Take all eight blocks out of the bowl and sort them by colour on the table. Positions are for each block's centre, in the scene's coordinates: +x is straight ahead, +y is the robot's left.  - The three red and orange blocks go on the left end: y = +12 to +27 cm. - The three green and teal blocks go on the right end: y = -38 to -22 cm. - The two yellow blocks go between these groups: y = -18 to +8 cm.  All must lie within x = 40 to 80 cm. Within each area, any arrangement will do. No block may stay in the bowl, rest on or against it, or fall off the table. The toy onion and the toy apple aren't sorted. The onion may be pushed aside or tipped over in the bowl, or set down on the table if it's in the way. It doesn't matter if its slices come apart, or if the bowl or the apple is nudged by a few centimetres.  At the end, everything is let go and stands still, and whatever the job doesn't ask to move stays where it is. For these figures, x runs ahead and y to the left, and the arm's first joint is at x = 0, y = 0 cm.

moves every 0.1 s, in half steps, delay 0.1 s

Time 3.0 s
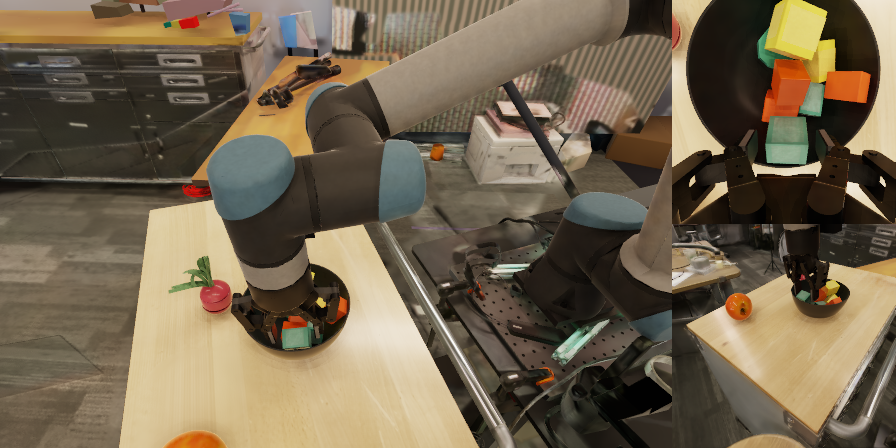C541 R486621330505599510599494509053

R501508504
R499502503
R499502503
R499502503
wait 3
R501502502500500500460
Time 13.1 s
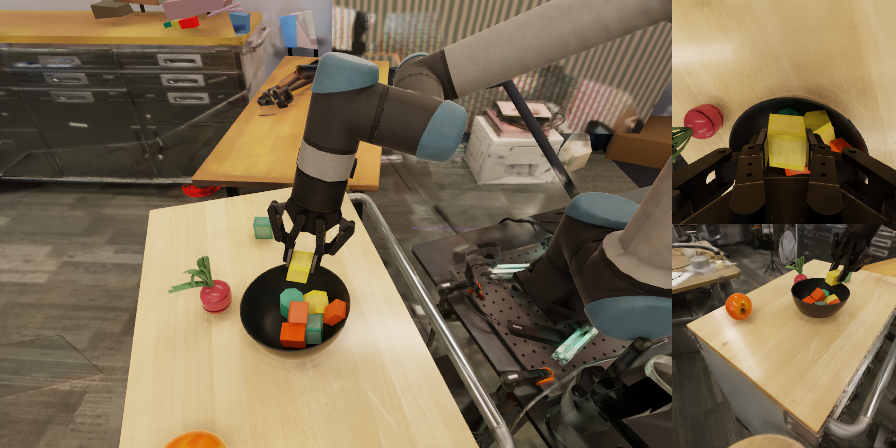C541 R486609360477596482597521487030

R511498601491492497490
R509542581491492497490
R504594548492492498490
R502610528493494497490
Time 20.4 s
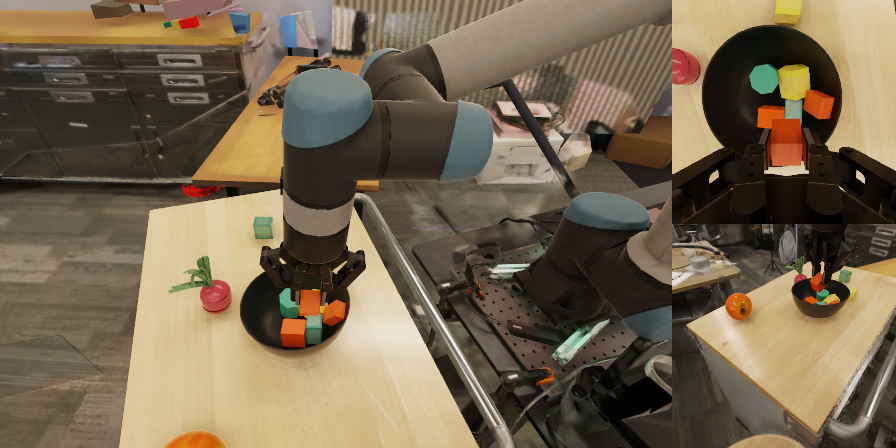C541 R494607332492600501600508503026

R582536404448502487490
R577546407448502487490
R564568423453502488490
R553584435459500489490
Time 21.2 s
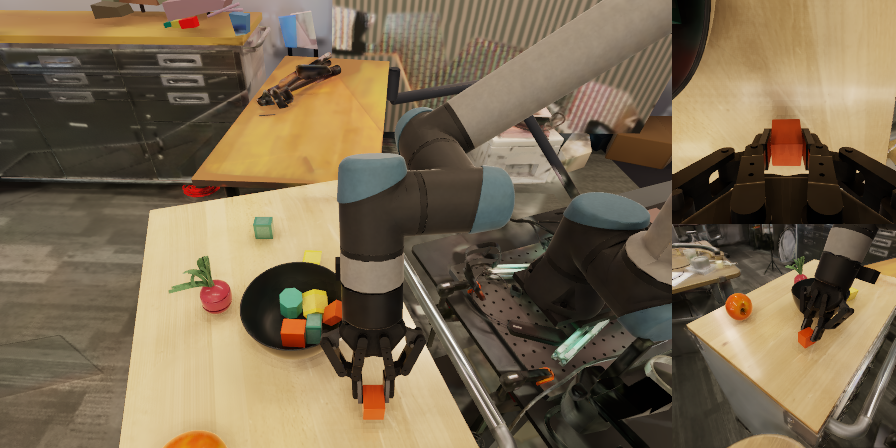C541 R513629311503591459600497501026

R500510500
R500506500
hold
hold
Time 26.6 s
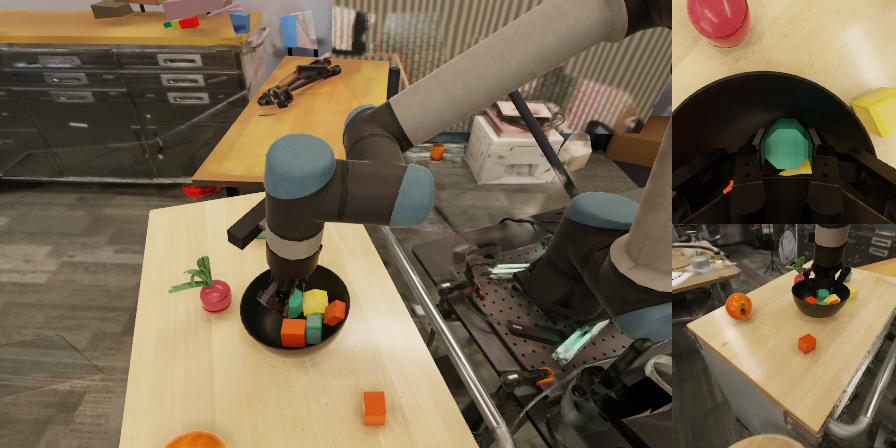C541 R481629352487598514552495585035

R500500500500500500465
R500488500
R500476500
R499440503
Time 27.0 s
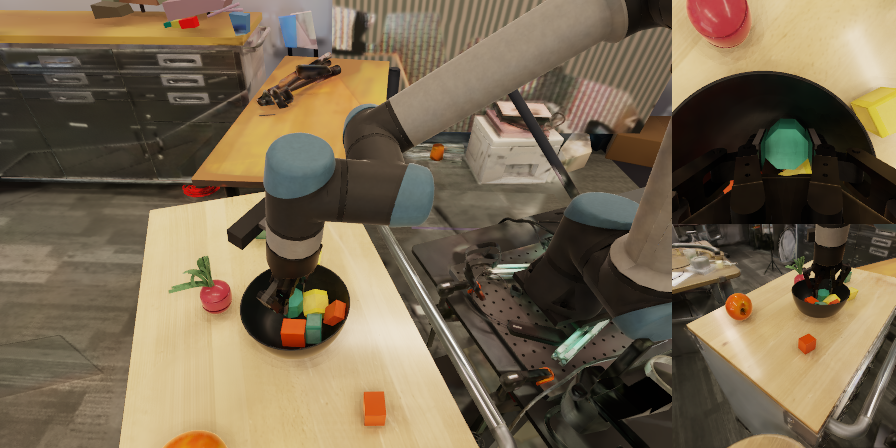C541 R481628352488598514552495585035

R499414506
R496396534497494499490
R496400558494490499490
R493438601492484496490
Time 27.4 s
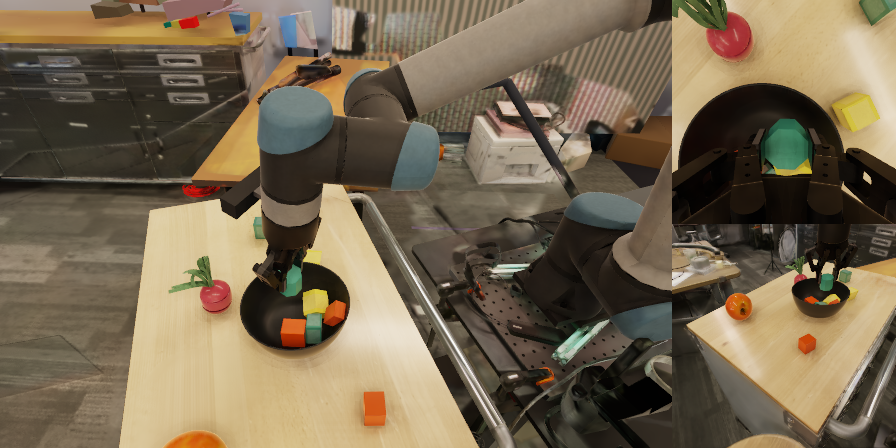C541 R480612357488599512550495587035

R492476621492484496490
R494514637491482494490
R495526636491482494490
R495540636491482494490
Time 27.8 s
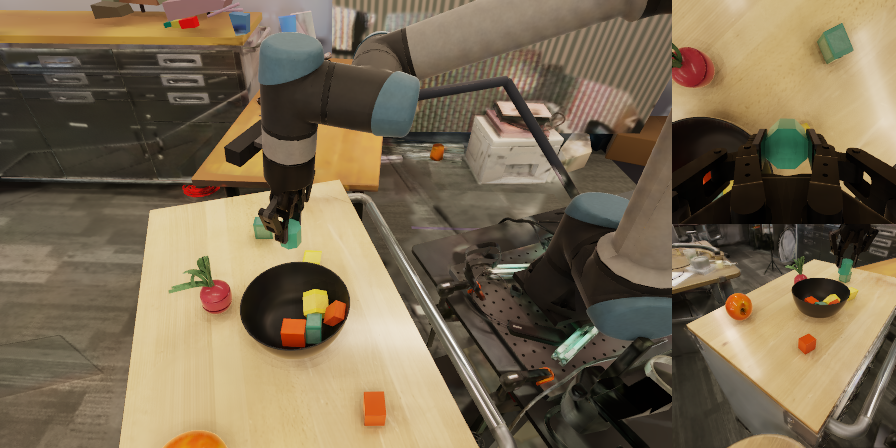C541 R479612380491599505540499592035

R494546634491482494490
R496558616492486496490
R497566599494488494490
R498560557496494498490
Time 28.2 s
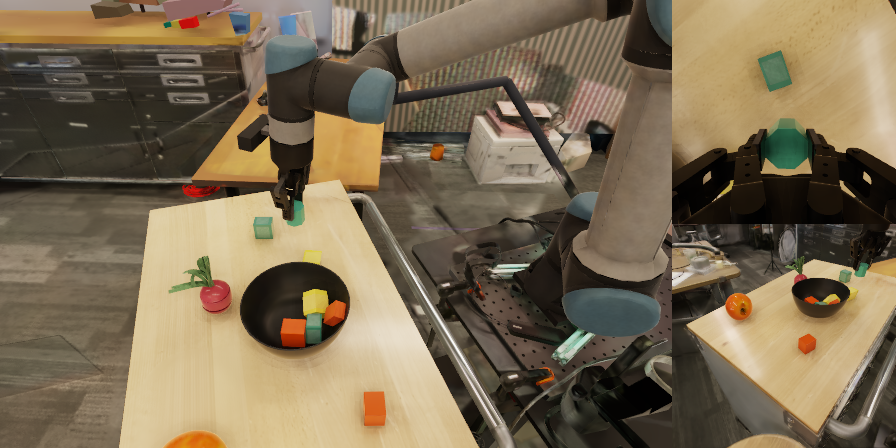C541 R478622402494600500531502595035

R497548528
R498530504
R498522501
R500510500
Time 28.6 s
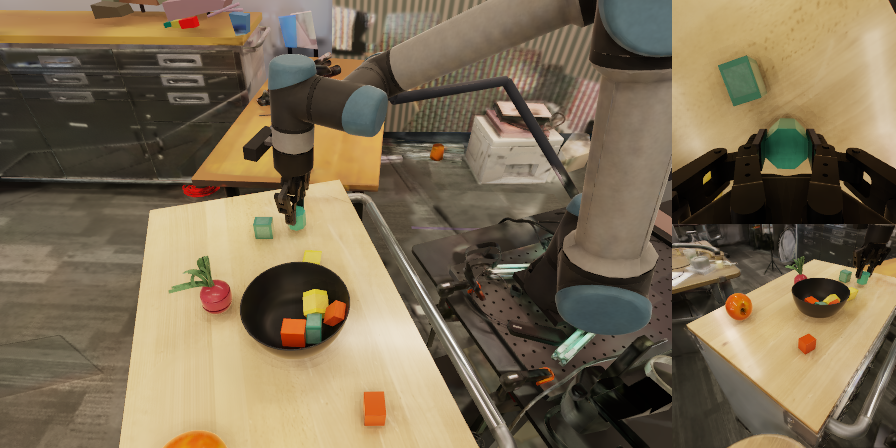C541 R478629406495600499530502595035

R500504500
hold
hold
hold
R501500497500500500514
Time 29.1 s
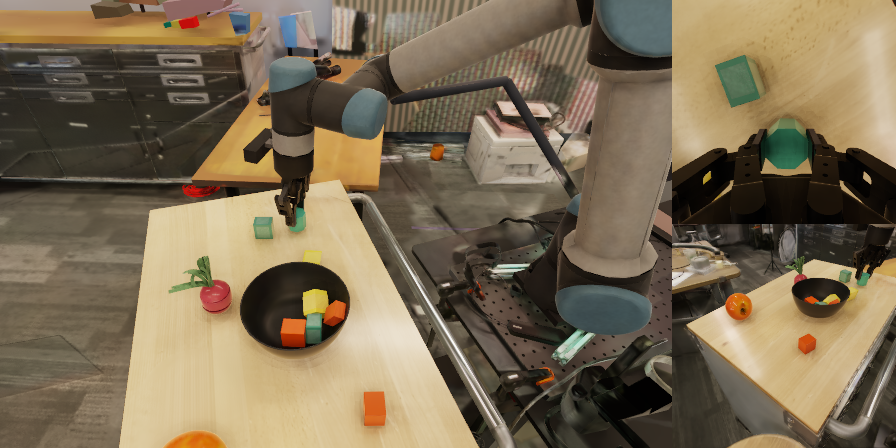C541 R478629406495600499530503595035

R502500499500500500514
R500500500500500500514
R500498500500500500507
hold
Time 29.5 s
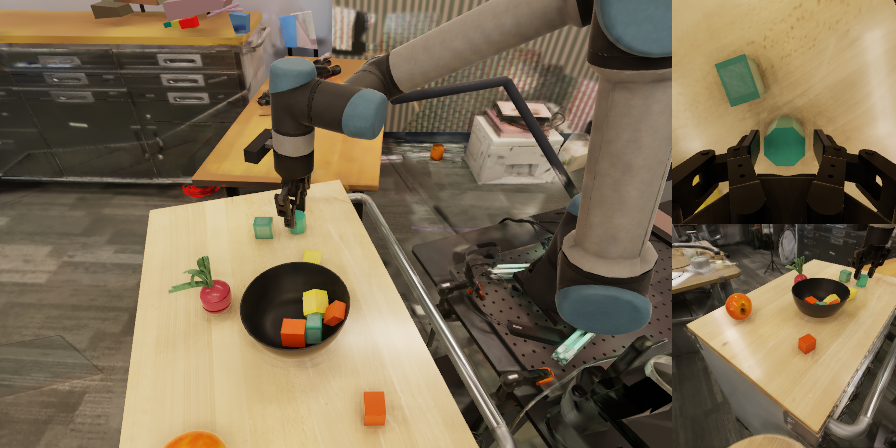C541 R478629406495600499530503595049

hold
R500482500
R500466500
R503436483501498502500
R505416468499496503500
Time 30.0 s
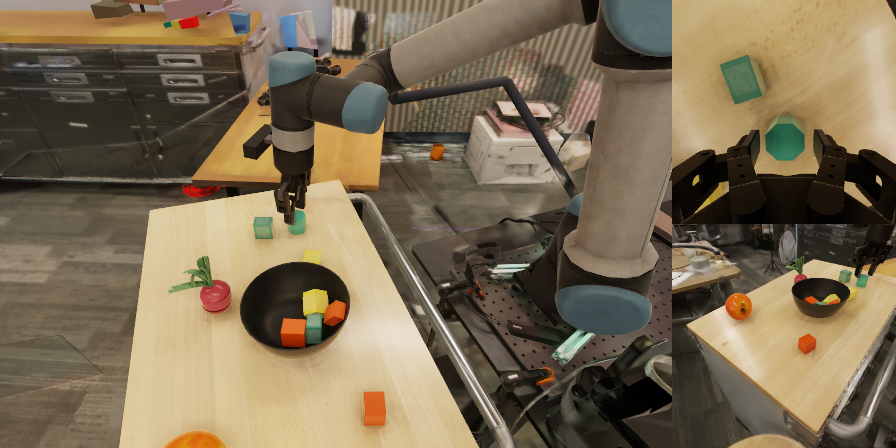C541 R479624405495600499530503596049

R508420427499492503500
R510438397497490502500
R510470368497486502500
R509486363495484503500
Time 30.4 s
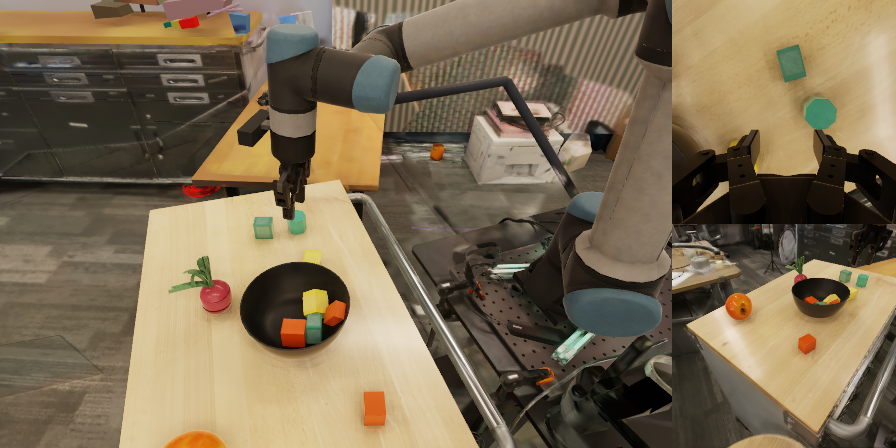C541 R480613386493600497522505597049

R511500360496482505500
R513500361496484505500
R513502361495484503500
R511502362497484502500
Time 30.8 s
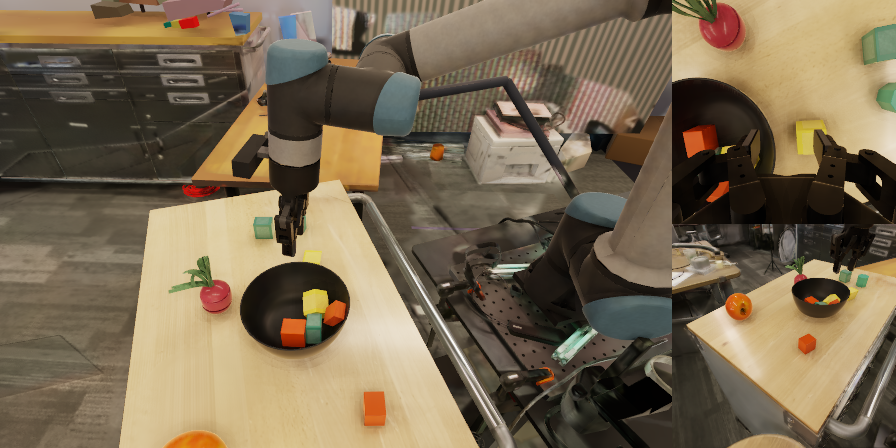C541 R482613364492599494513507599049

R511506370497486502500
R510510375498490504500
R506514412
R503518440
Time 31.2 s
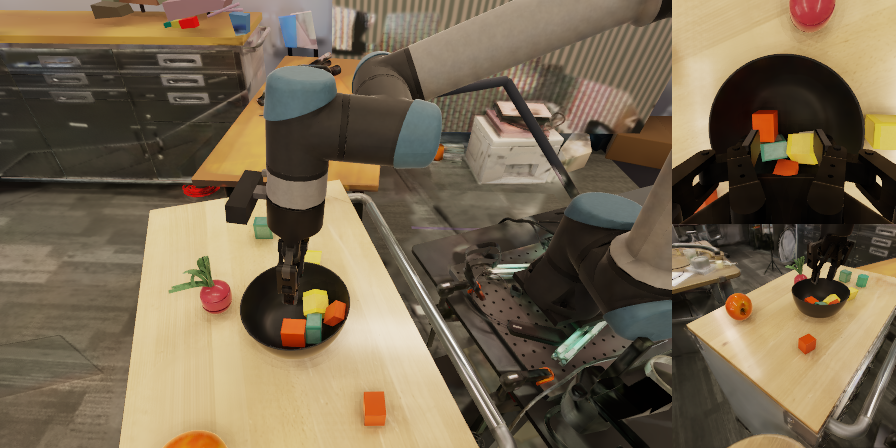C541 R484614341490599491506509599049

R502514477
R500508490
hold
hold
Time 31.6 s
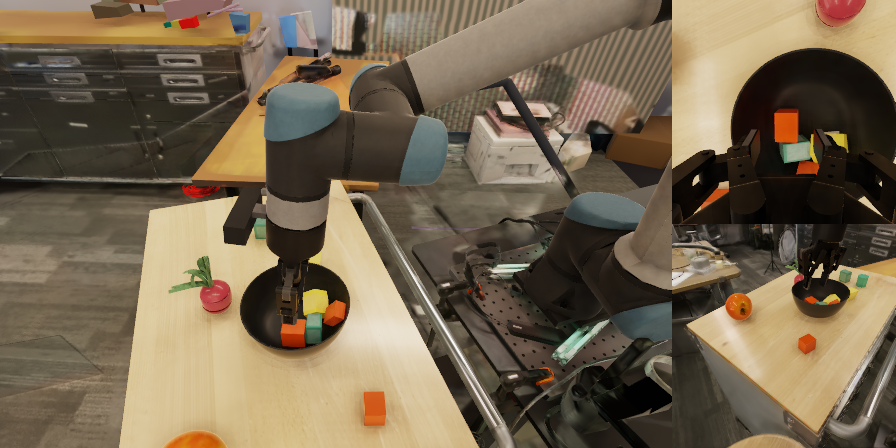C541 R484616339490599491506509599048

hold
R499514498502500499494
R499524498502500499494
R496540498503500498495
R495548496
R495548496
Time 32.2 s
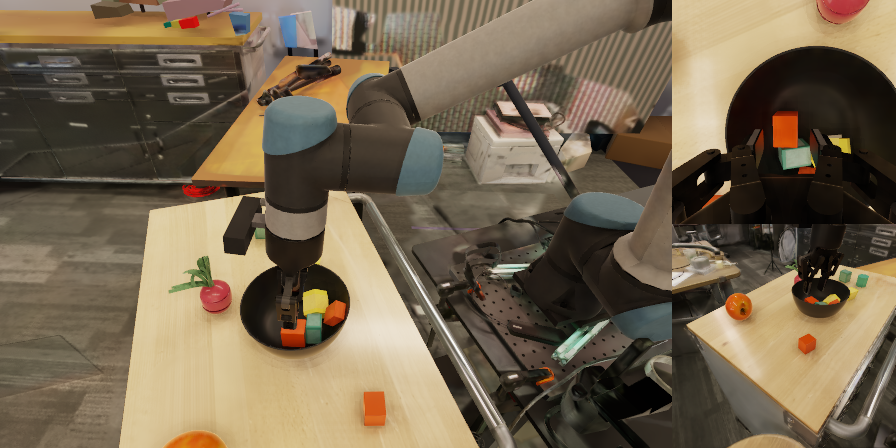C541 R483623338491599493506508599043

R498540497
R499530498
R501526497
R501522497
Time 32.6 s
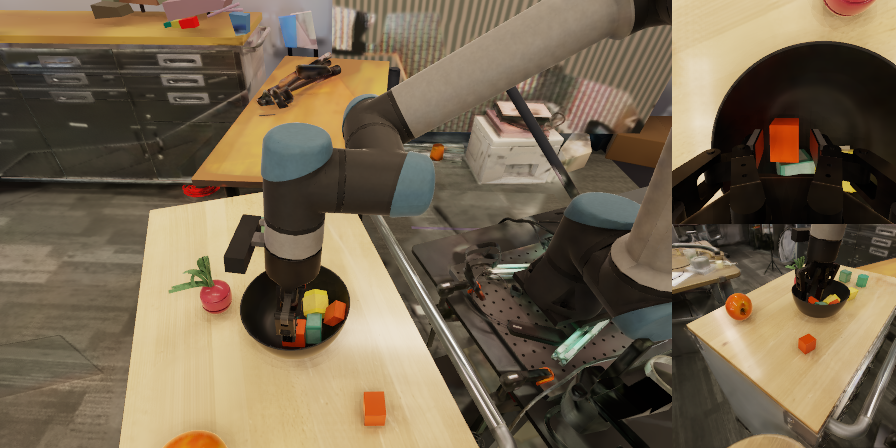C541 R483628338491599493506508599043

R499522496
R499516498
R501508497
hold
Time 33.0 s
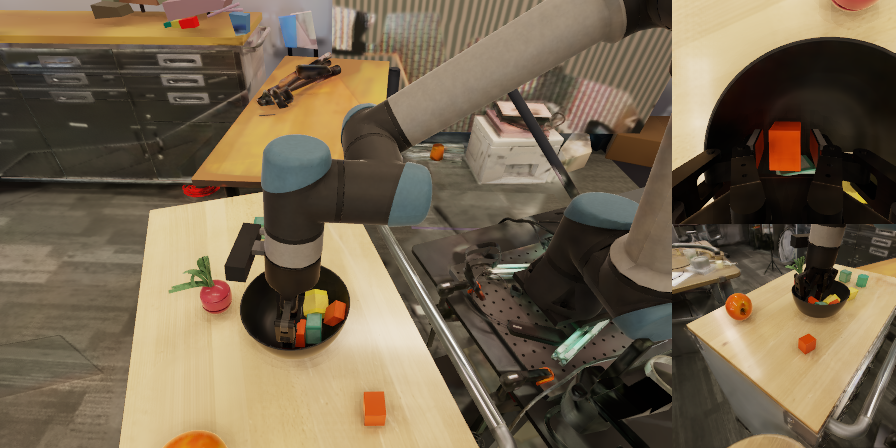C541 R482630338491599493506508599043

hold
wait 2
R500502500502500499460
R500502500502500499460
R500502500502500499460
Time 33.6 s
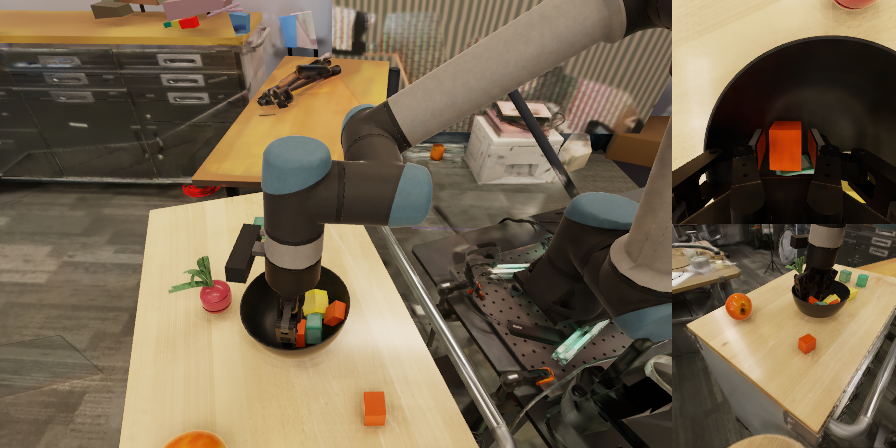C541 R483630337492599493506507600026

R500500500500500500474
R500500500500500500474
R500500500500500500474
R500486500
R500472500
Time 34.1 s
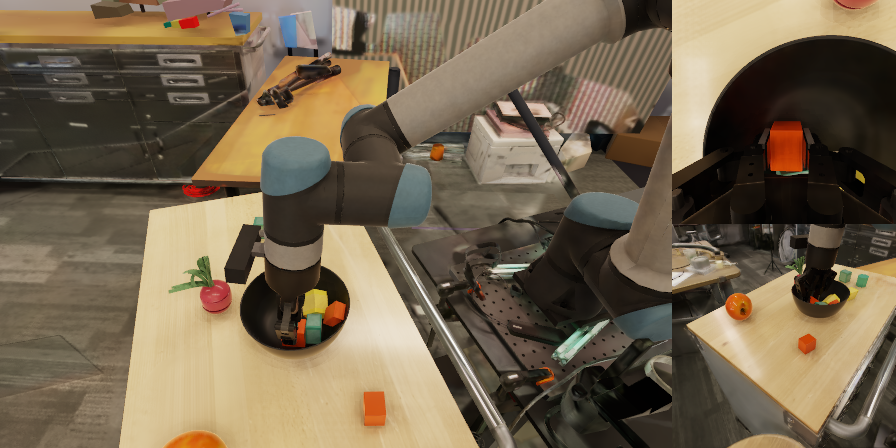C541 R483630337492599493506507600026

R500432500
R500402500
R515376490
R530374477501502502490
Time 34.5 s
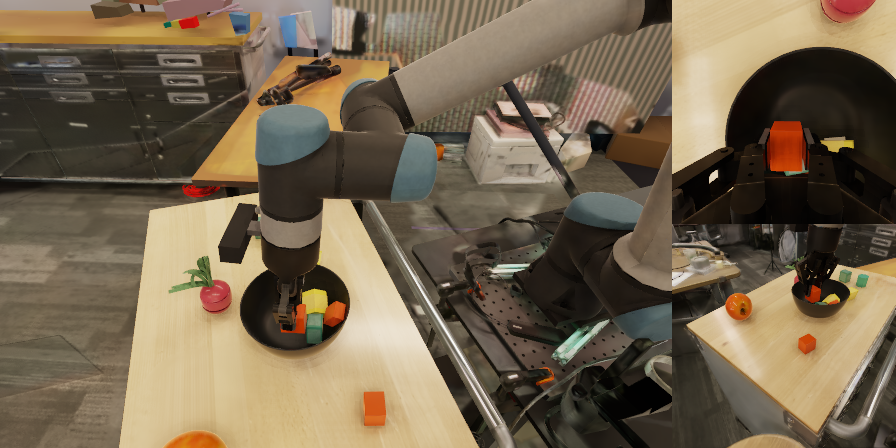C541 R484613336492599493506507600026

R567408452
R592448436504502502490
R614498423
R616522422
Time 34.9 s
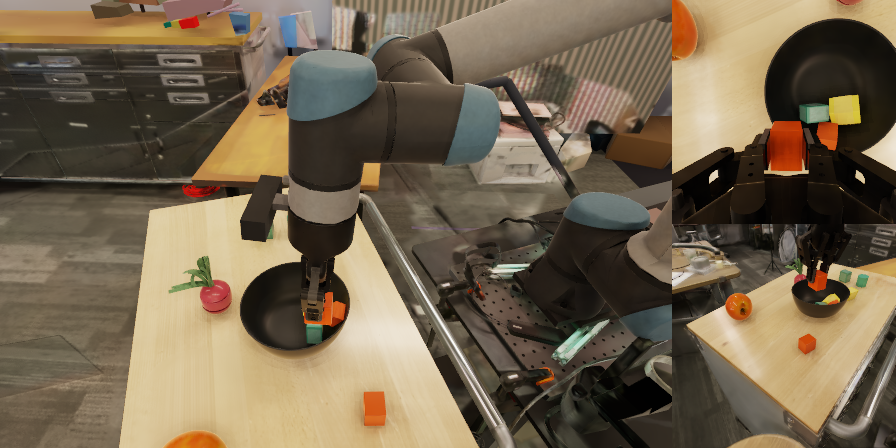C541 R501606325492600495507505600026

R616546422
R614556423503502501490
R594576436
R575592450
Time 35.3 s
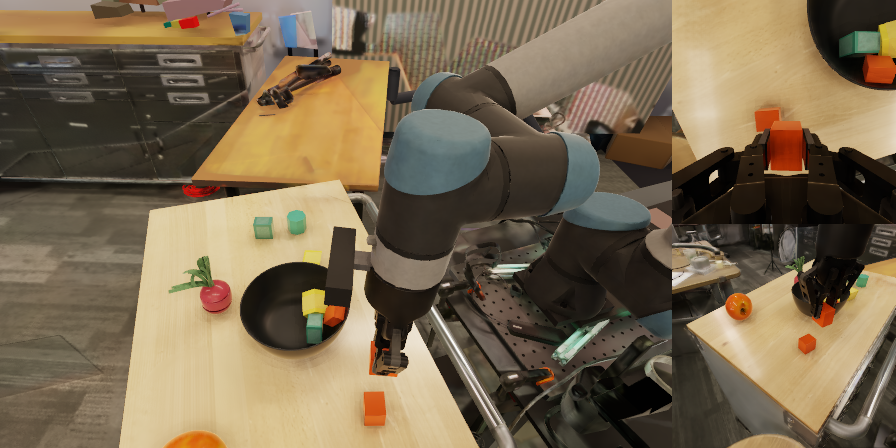C541 R519616313492600496508504600026

R540584473
R518566488
R502538499
R500526500
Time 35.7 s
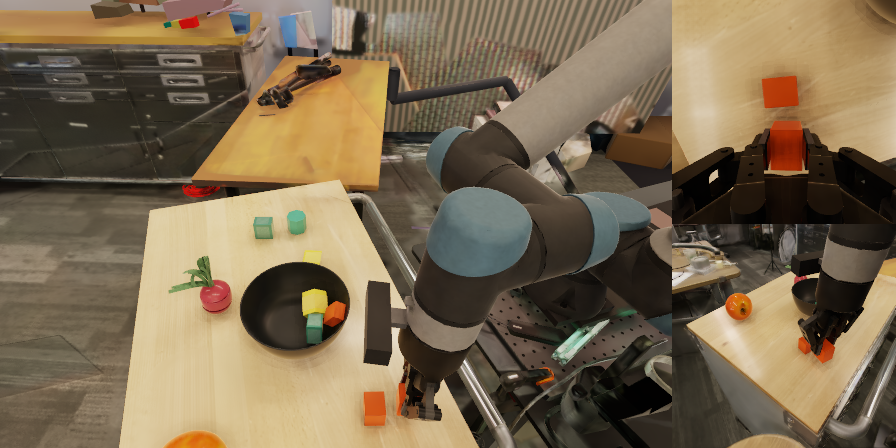C541 R524629309492600496508504600026

R500510500
R500504500
hold
hold
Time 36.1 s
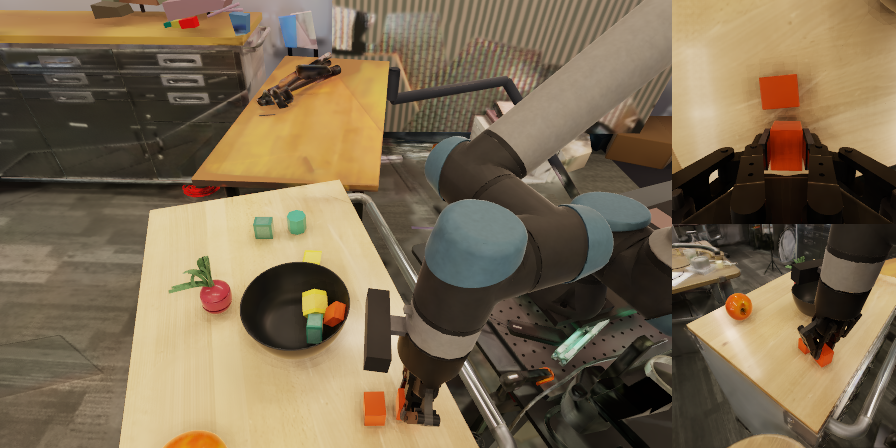C541 R524630309492600496508504600026

R498498501501500502516
R498498501501500502516
R500498500500500500516
R500500500500500500509
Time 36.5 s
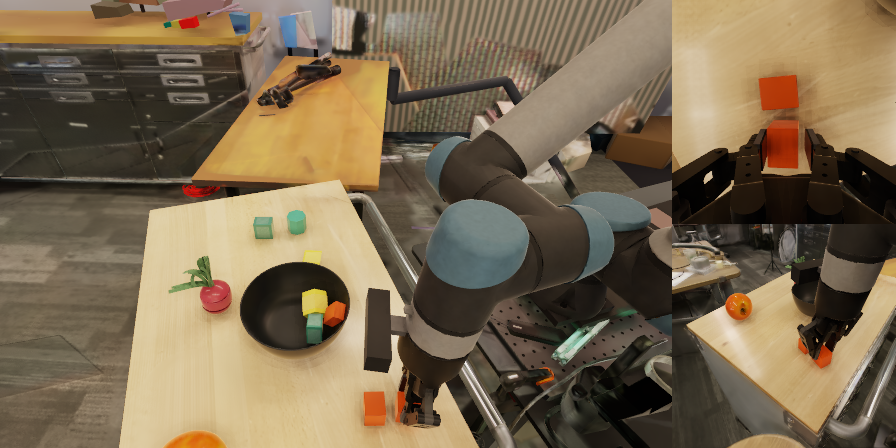C541 R524630309491600497508504600042

hold
hold
hold
hold
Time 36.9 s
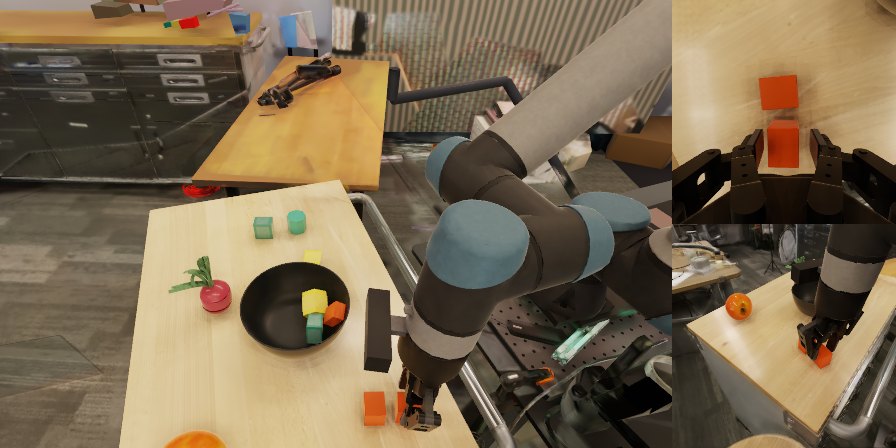C541 R524630309491600497508504600042

R501482502500500500513
R502466503500500500513
R483442521503514498511
R462434537508528494500
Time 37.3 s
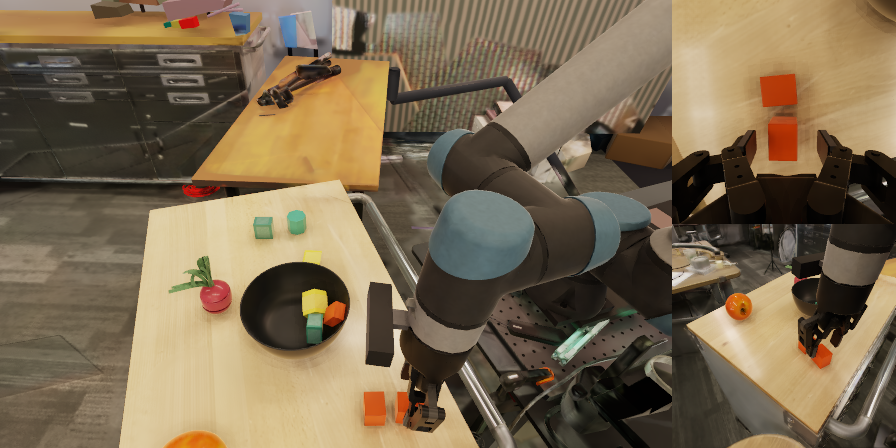C541 R524625310492600497510503599055

R441440552513550491500
R435456558518560490500
R432472560519570489500
R434478559521572488500
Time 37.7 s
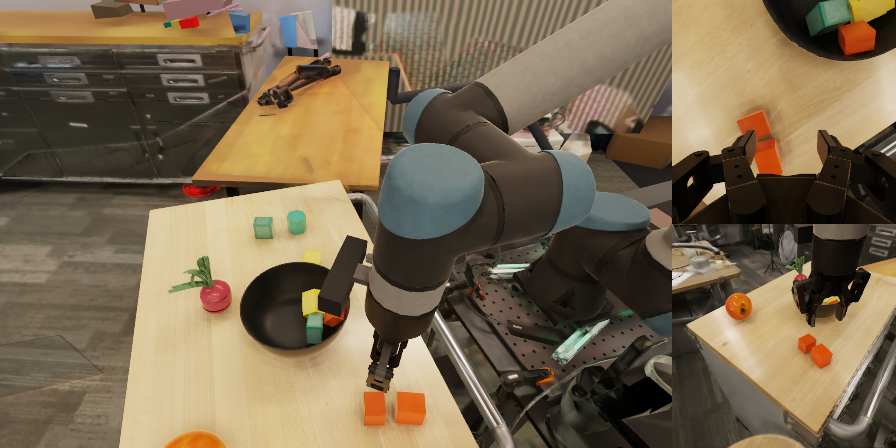C541 R513616320499600509543492590055

R434482556520576487500
R434484556520576487500
R436486555521574488500
R436488555523574487500
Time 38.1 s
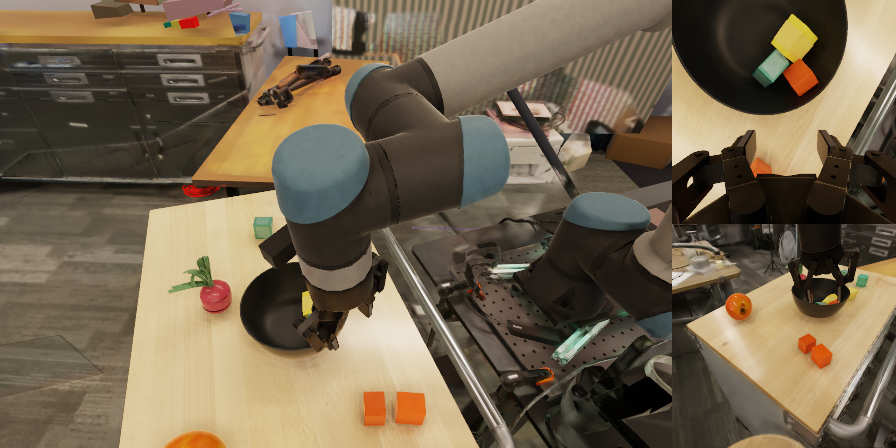C541 R502613330514597519578477558055

R433488558523572487500
R430488561520572487500
R434496564517560489500
R439502563513552491500
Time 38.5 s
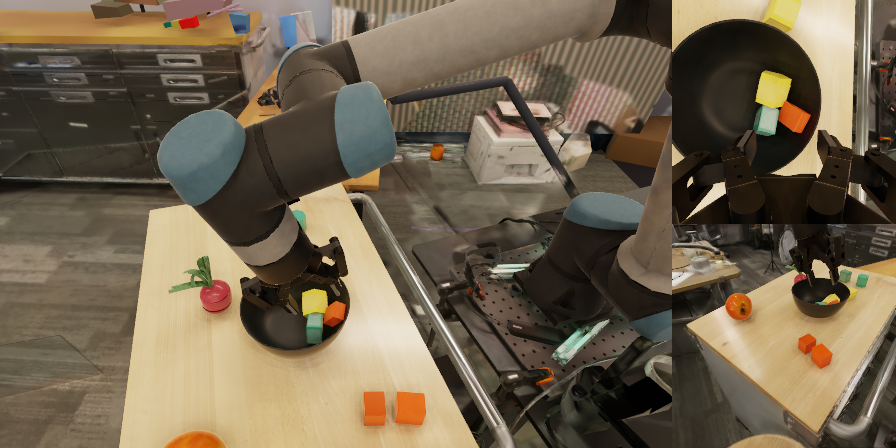C541 R490610341531593521593465515055

R464518546508530494500
R484528530505516497500
R501524512
R497512507
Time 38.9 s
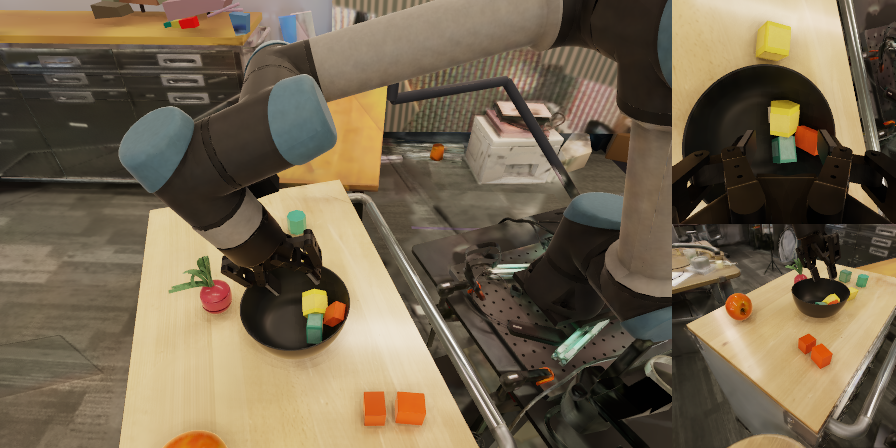C541 R485614347536591520593463501055

R499504503
R499504503
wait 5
R504510502
R508522504
R514540510501500502500
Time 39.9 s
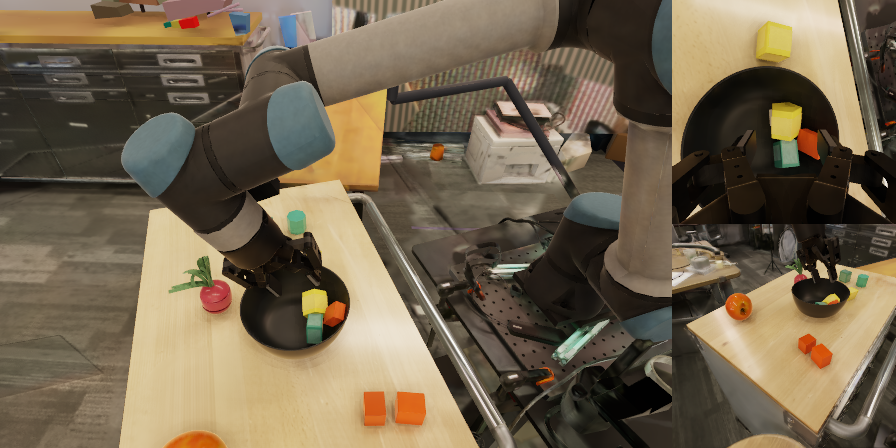C541 R486616348537591520593462501055

R519550514
R521548513504500502500
R519540511
R513528508
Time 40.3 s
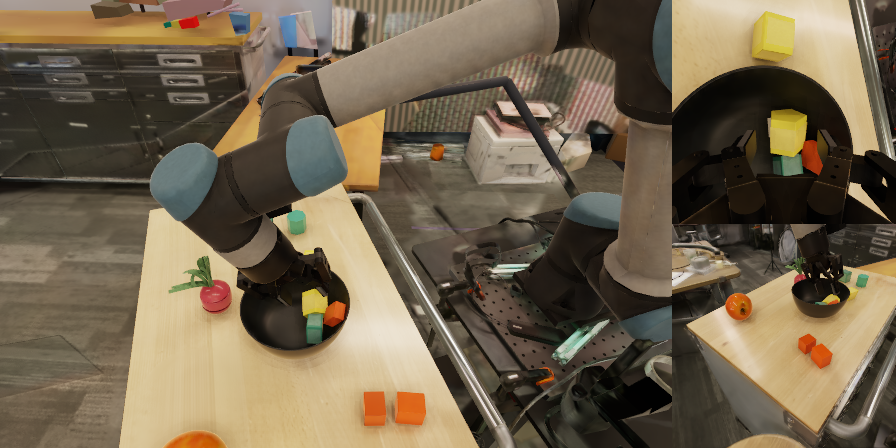C541 R489626350536591522593463500055

R511522505
R508516504
R508516504
R505508504
